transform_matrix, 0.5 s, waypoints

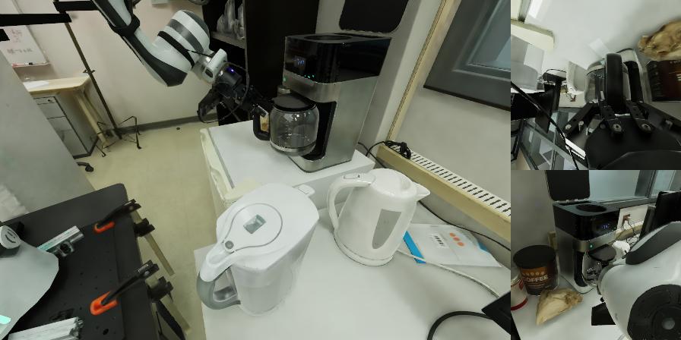R 643 140 163, 54 -62 -57, 75 66 -1, 30. Camera 294 -375 414, 41 68 -61, 85 -53 -2
matrix: -0.385 0.747 0.542 0.643 0.415 0.665 -0.621 0.140 -0.825 -0.014 -0.565 0.163; gripper: 0.030

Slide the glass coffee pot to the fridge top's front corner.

matrix: -0.420 0.642 0.641 0.562 0.347 0.766 -0.540 0.176 -0.839 -0.004 -0.545 0.179; gripper: 0.000
